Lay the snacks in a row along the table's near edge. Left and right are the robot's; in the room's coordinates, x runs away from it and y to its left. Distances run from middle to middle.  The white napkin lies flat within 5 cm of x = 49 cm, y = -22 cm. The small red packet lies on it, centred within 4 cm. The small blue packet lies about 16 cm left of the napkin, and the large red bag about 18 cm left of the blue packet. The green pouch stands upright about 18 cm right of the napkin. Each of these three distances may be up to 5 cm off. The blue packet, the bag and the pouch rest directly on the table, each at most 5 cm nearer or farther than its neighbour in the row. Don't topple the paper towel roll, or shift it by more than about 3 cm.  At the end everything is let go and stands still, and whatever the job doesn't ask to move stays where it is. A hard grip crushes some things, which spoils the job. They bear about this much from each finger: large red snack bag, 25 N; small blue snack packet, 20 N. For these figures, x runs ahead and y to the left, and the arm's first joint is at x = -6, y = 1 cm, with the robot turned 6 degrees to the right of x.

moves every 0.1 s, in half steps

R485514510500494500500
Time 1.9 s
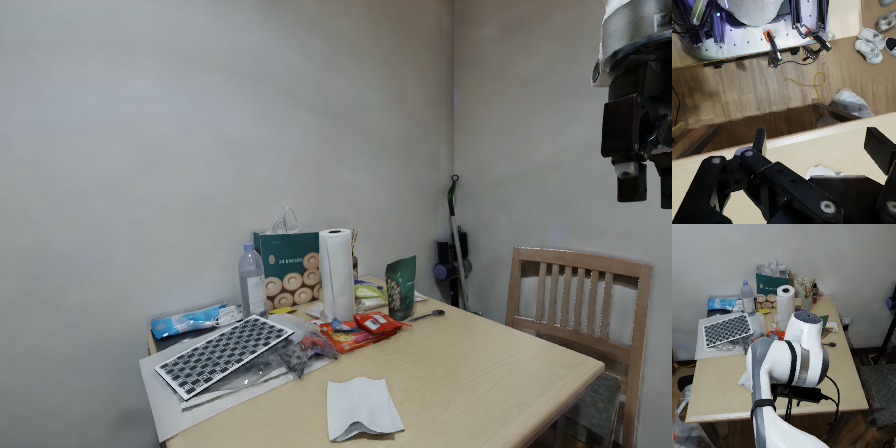C509 R585516337491598480410484460088e645458246

R468528521503486499500
R435558545504472500500
R407584563505458498500
R389604576506450497500
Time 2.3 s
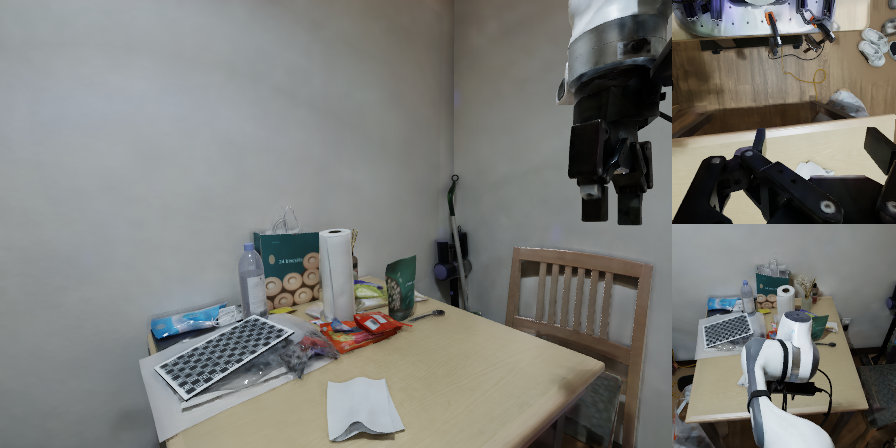C509 R576523343493598482416484448088e642454253

R380614583506446494500
R377616588506444494500
R380612592506442494500
R380604597507442495500
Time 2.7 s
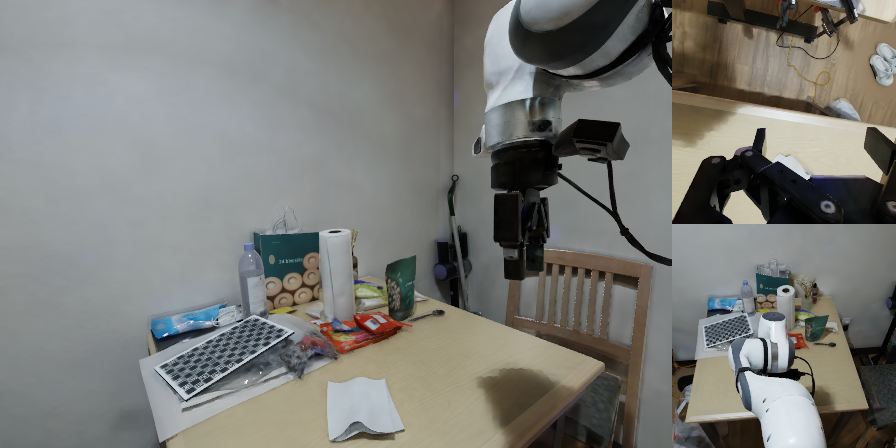C509 R558541354498599485433487427088e630446272

R378602600508442493500
R377602602510442494500
R374604603510442494500
R374604603510442494500
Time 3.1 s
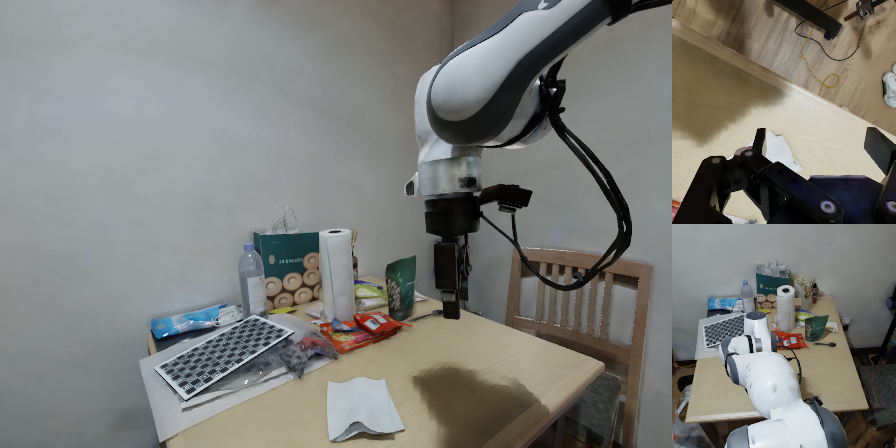C509 R540556366503599490455492411088e612445290

R373606604509442496500
R372606603509442496500
R371606605509442496500
R379598598509446496500
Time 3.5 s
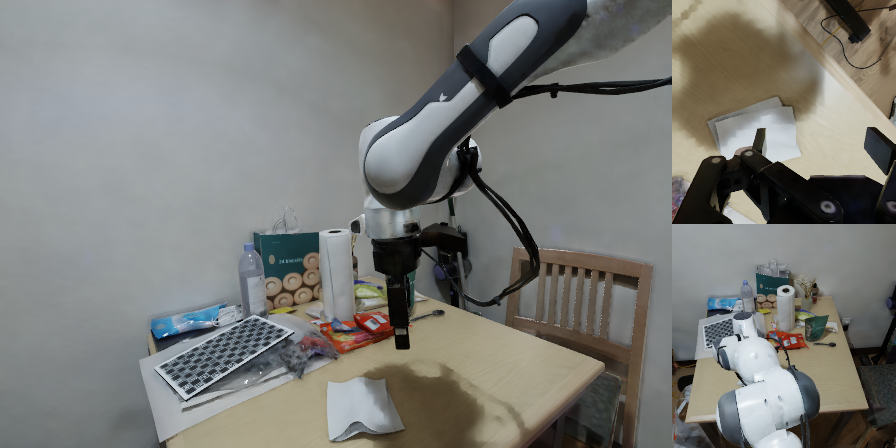C509 R523572378507600495481496402088e594452306

R387590591507450495500
R410566574506462497500
R432546559505472498500
R457520543504482500500
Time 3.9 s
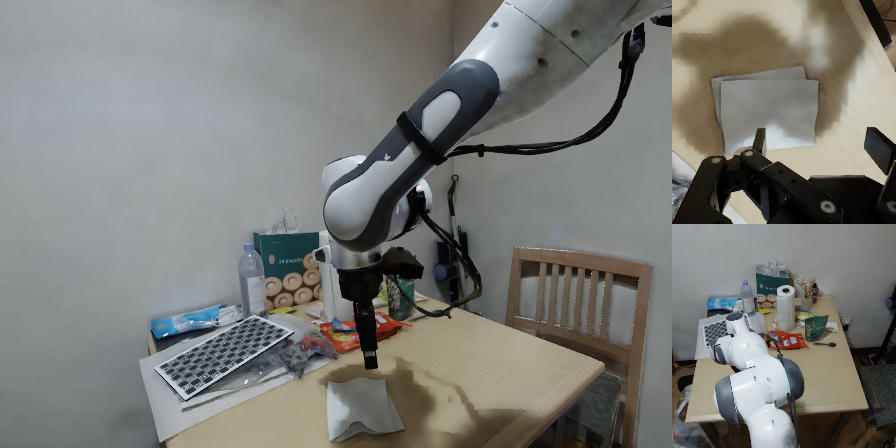C509 R511584387509600498498498400088e582461316

R476502528504488500500
R487492520504492500500
R492490514503494499500
R496490512503494499500
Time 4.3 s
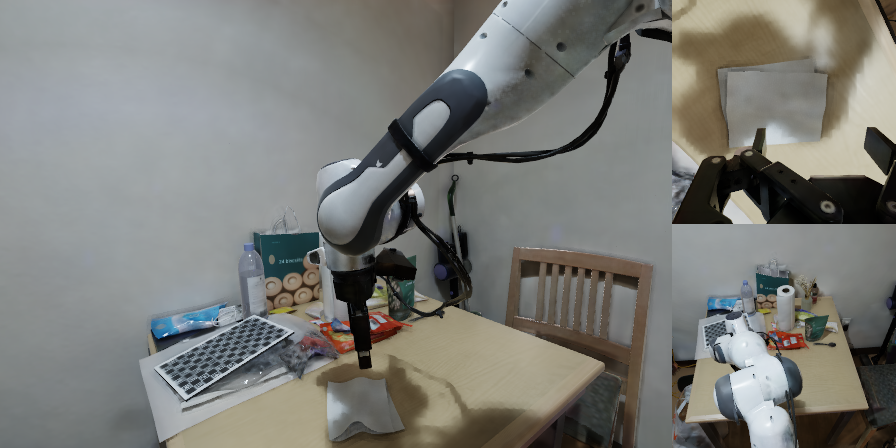C509 R509584389508600499501499400088e580463317

R497492510
R499496506
hold
hold
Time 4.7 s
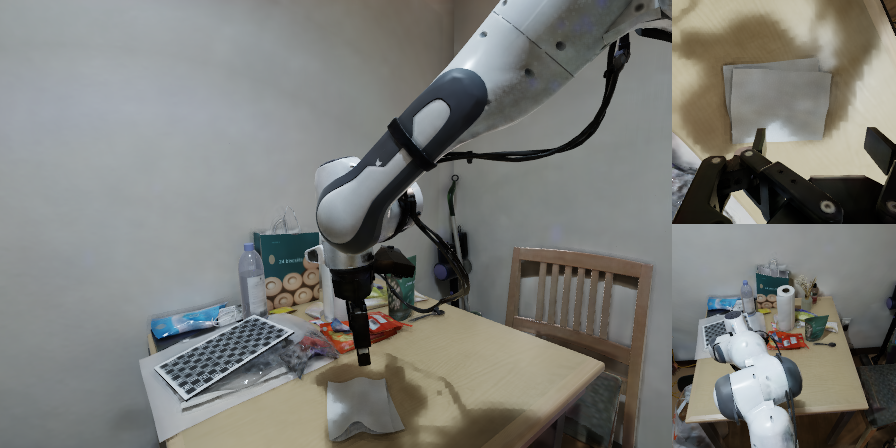C509 R508584390509600501503501400088e580463317

hold
hold
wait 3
R494510494499490502472
R484522487499480502472
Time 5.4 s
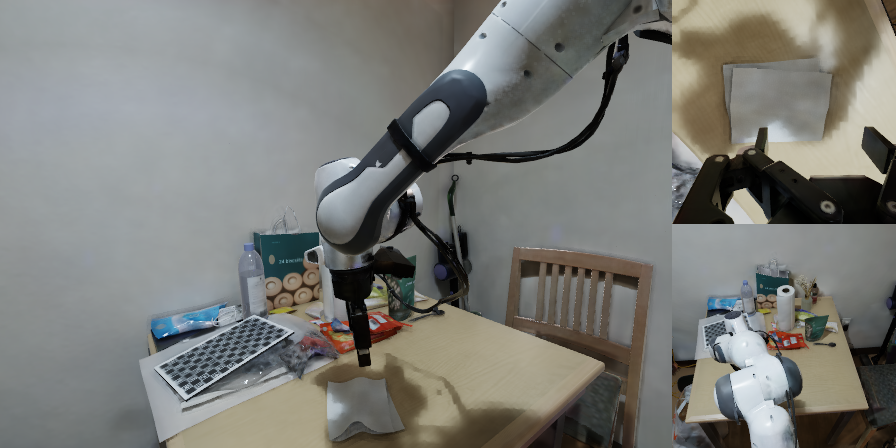C509 R508584390509600500506500400080e580463318

R465548477497458505476
R448572470498440508486
R435590465499428511500
R431600463498422512500
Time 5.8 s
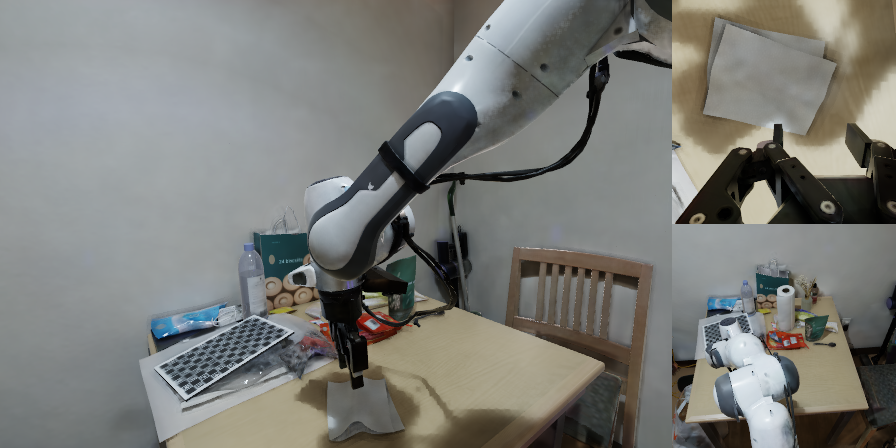C509 R501593384507600500535498406061e577467320

R436594468498426512500
R442582473498432512500
R453560486499450511500
R463540493501464510500
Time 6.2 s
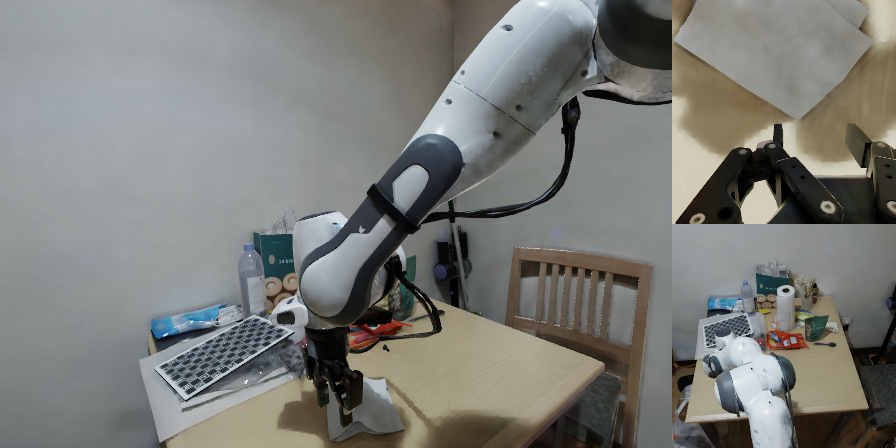C509 R494605379503600499563497423061e573473324

R477522501502480508500
R485510503503488506500
R491502504503494504500
R493500505
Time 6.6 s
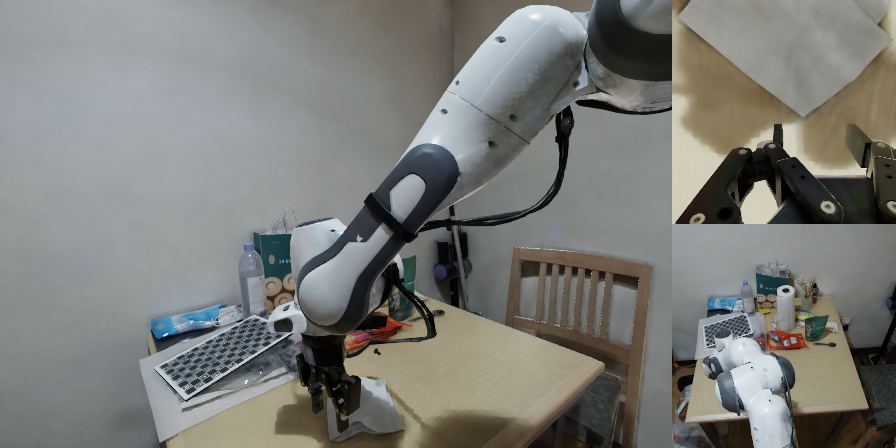C509 R492607379502600499568498427061e572474325

R494502503
R495502502
R495504502
R497504501
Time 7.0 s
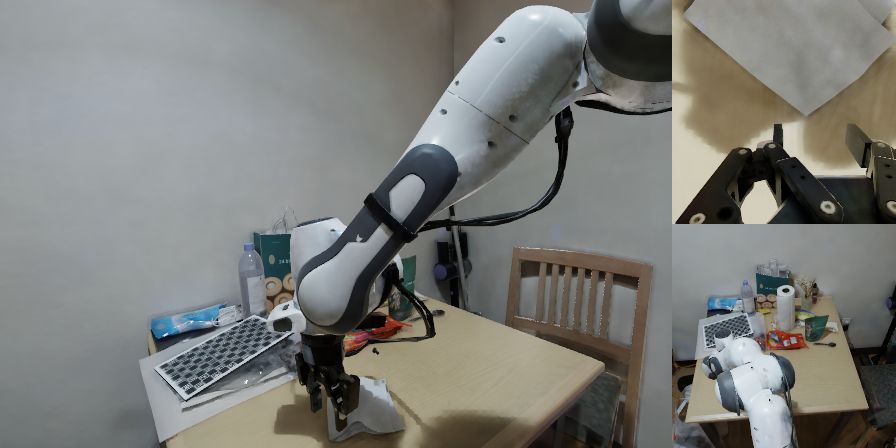C509 R492607379501600499569499427061e572474325

hold
hold
hold
hold
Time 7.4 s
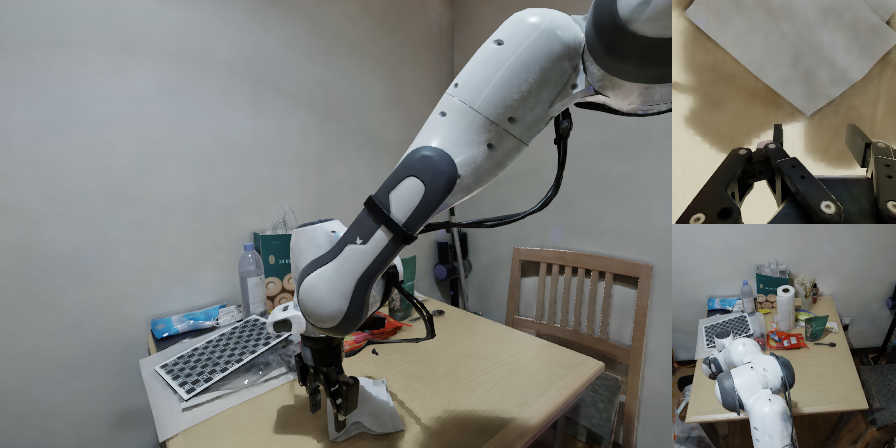C509 R491608379500600500569500428061e571475326

hold
R503522499
R503546499
R503562499
R503570499500502500500
R504552505
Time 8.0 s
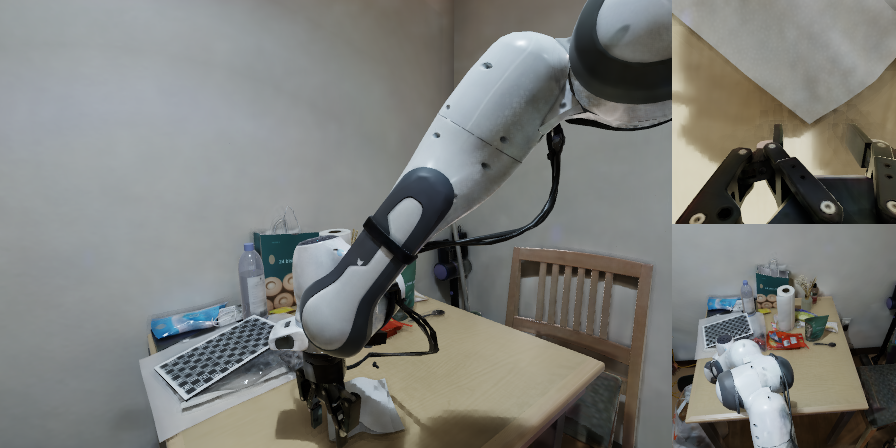C509 R492616378500600499569500428061e570478327

R507532513
R514512528
R522498539503504499500
R541494563503518499500
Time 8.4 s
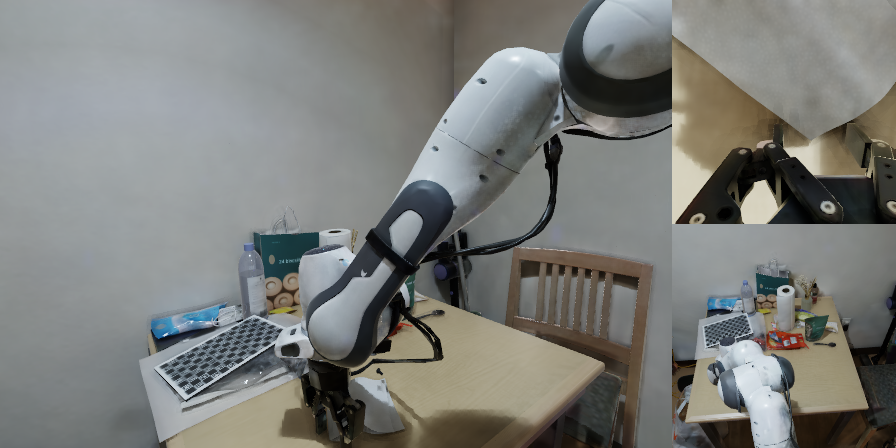C509 R494619381500600499568500427061e570480329

R559496580503530499500
R576496591501542498500
R583494595500550500500
R586494589499554502500
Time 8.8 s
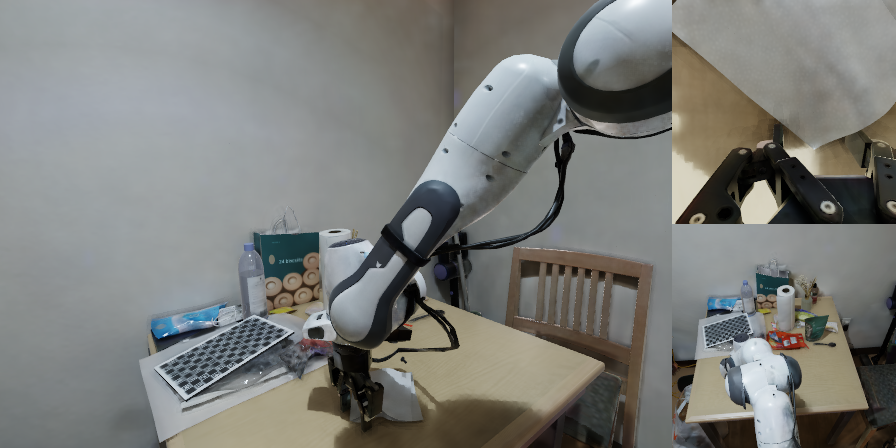C509 R506619394500600501555500416061e574480333

R586492585499556502500
R587492579499556502500
R588490572499558502500
R590490569499558502500
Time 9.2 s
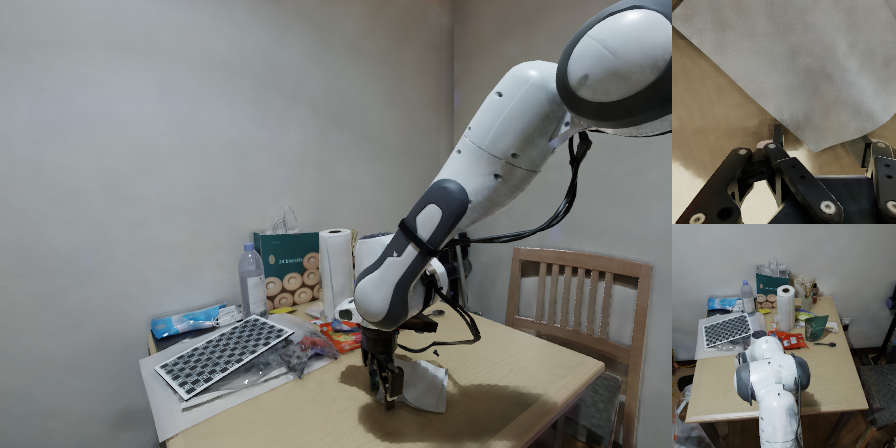C509 R520619408500600501532501405061e579480337

R594490566497558501500
R597490564497556501500
R599488560499556502500
R599488556499556502500
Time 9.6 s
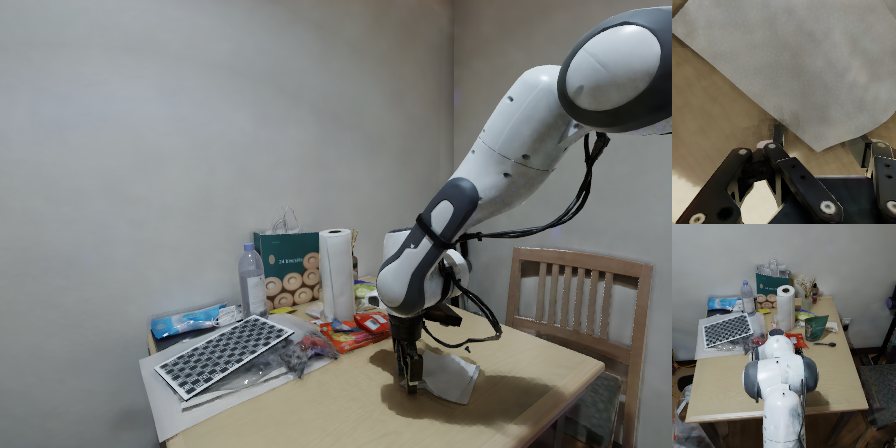C509 R536619419501600501507501400061e583480340

R597488552499554502500
R576488536499546502500
R556490523497536501500
R526490507497524501500
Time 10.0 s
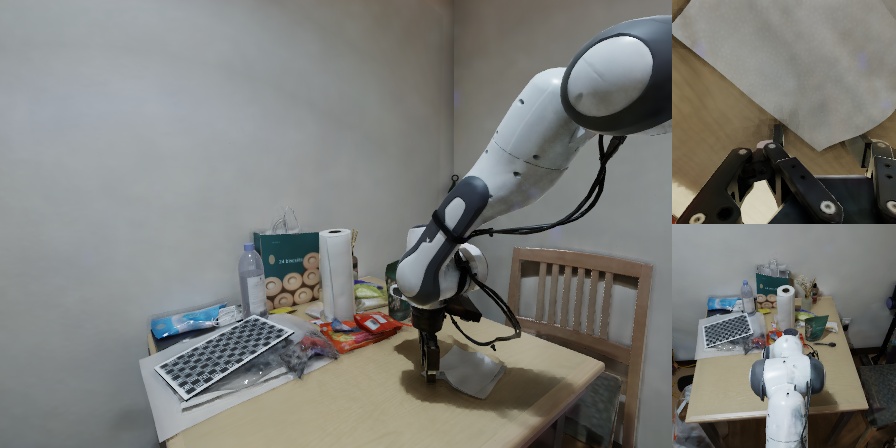C509 R549619426501600501488501401061e587480342

R506490497497516501500
R497490494497512501500
R495490493497510501500
R495490493497510501500
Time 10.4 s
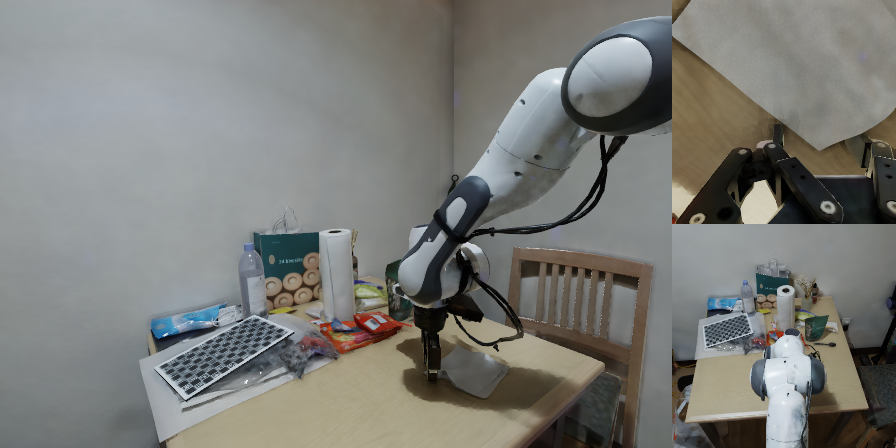C509 R550619426501600501485501401061e587480342

R495490493497508501500
R497490494497506501500
R499490493
R501492494
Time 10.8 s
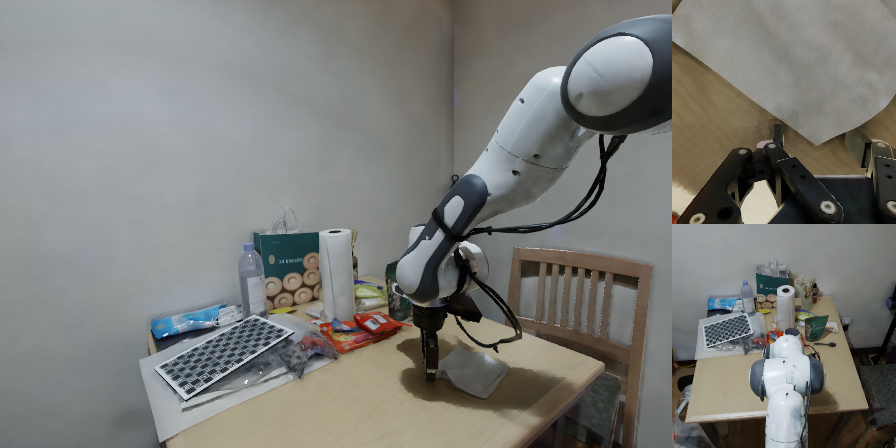C509 R549618426500600500482500402061e587480342

R503494495
R504498497
R504500497
hold
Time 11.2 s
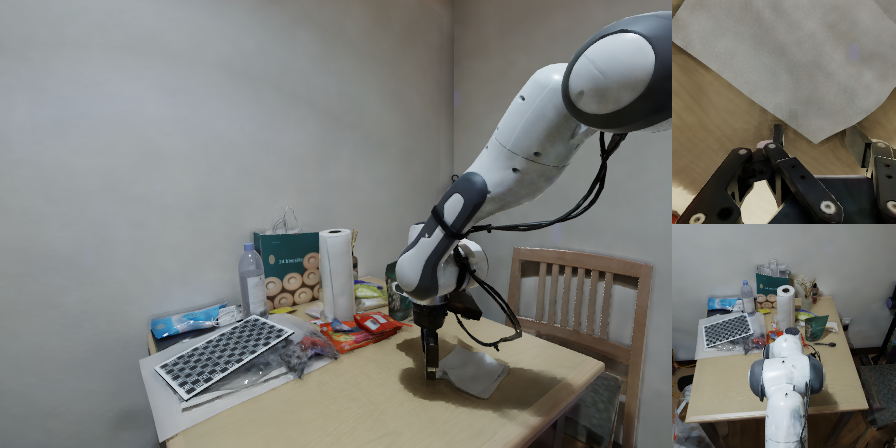C509 R549617425500600500482500402061e587479341

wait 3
R496478498
R493454501
R487418507504506502500
R483392514505510503500
R486390531514530508500
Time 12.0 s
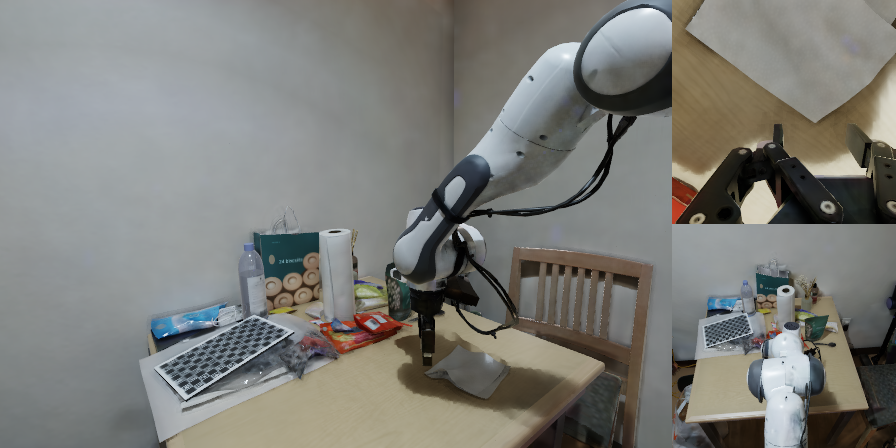C509 R547607428499600502478501402061e588475338

R489402546523548512500
R492418557528560515500
R492430566533566518500
R490436569535568519500
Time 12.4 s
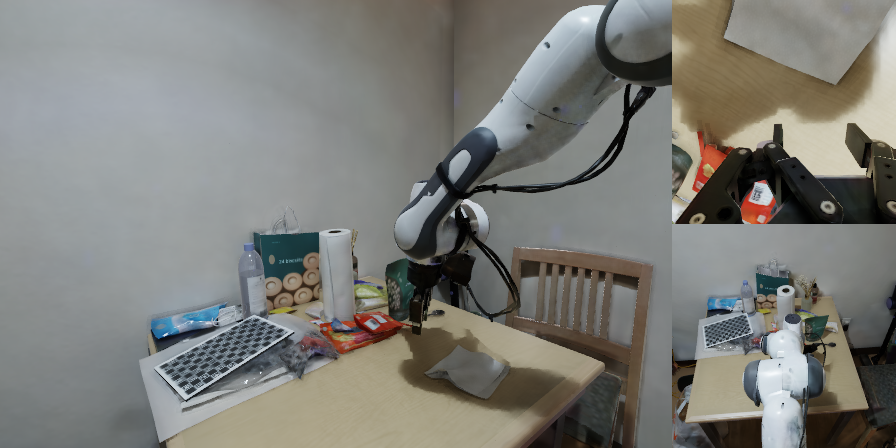C509 R546593436494599516450511414061e588469333

R487436570535570519500
R486434572535570519500
R485432574537570520500
R485430574538568518500
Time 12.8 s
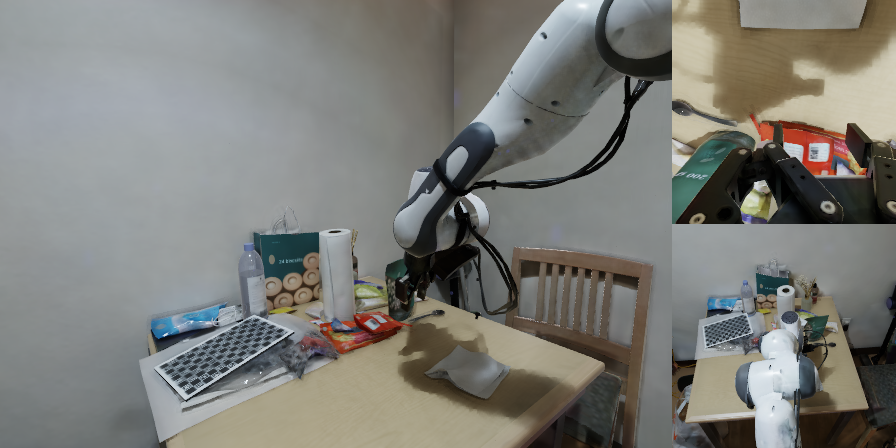C509 R544582447495594534421517441061e585468329

R486430577536568517500
R484434580537566515500
R482438588538566514500
R476448599541566513500
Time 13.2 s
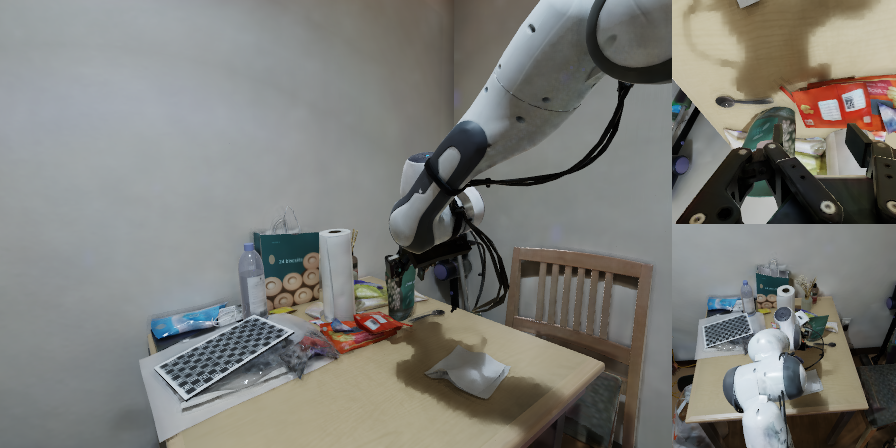C509 R544571455501587549404514477061e578469324

R473456606542566511500
R465468620543566509500
R460476629541564508500
R457490627537558507500
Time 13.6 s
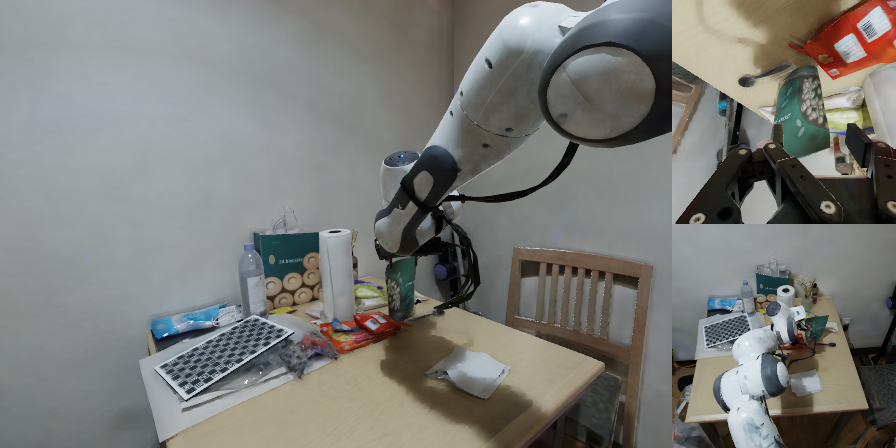C509 R542564468514578560401506515061e567478324

R454502623534552505500
R456512599527538501500
R458518577521526500500
R466522554513514498500
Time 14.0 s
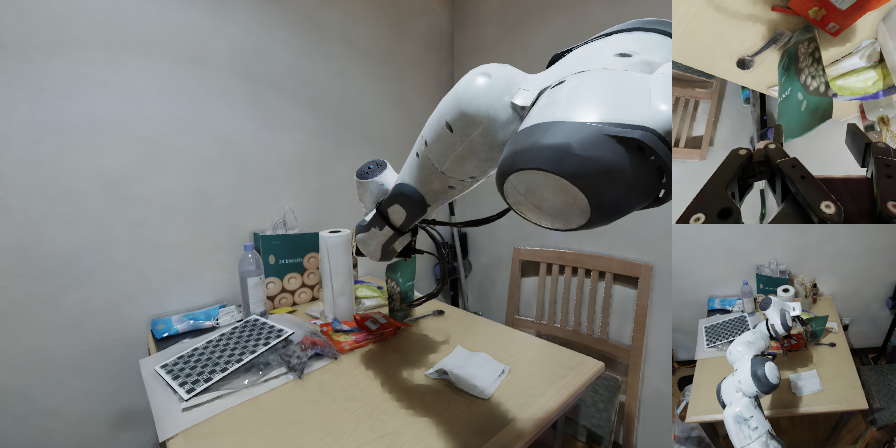C509 R539562479525572565407500537061e560492328

R475520539507506495500
R482516529505500496500
R484514521
R484514517
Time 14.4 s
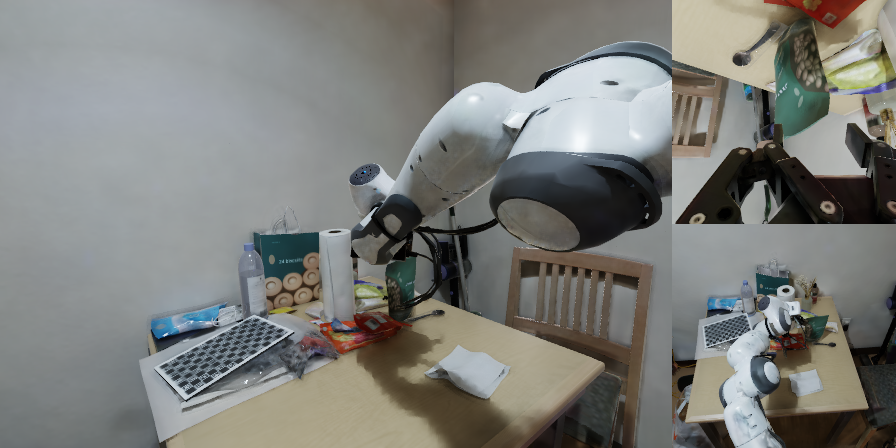C509 R538563482527570566408499539061e560496330

R483514514
R484514512
R486512509
R491506504
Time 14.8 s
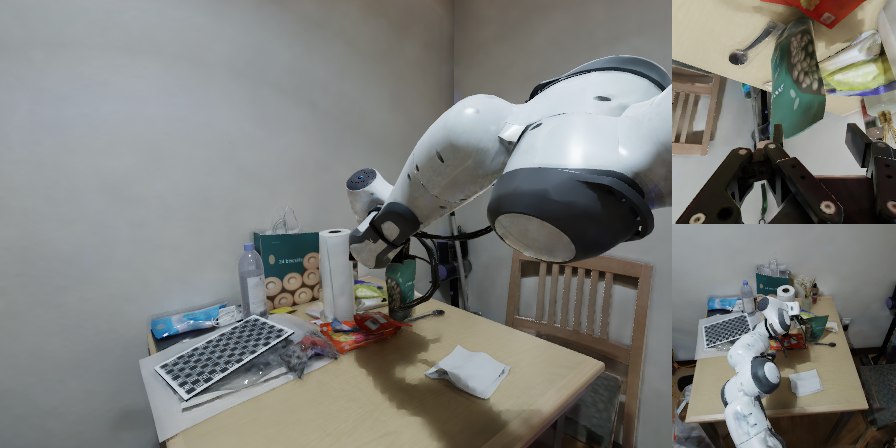C509 R537565484528569567407500538061e559499332

R495502502
hold
R499496497
R500498496
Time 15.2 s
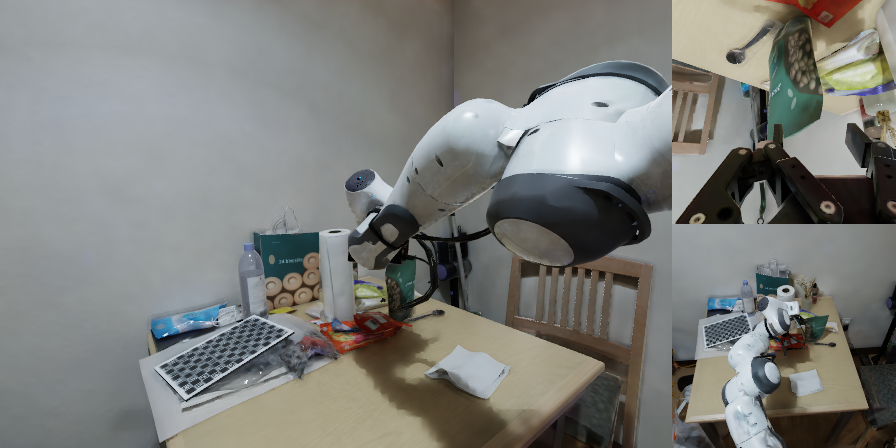C509 R536565484527569567407500538061e559500332

R500500496
R500500496
R500500496
R500500496
R500500496
R500500496
R502498496
R502498496
R504500497
